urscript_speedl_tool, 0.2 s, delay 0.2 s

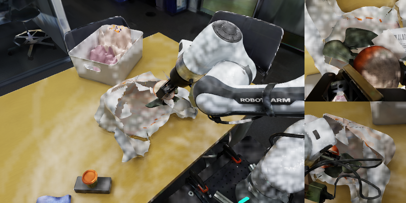R 49 503 543, -34 87 36, -69 2 -72, 66. Camera 746, 0 71 70, 100 0 0

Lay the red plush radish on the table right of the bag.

speedl(in_tool([0.001, -0.004, -0.030, -0.05, -0.02, -0.01]), a=5)
rq_move(180)
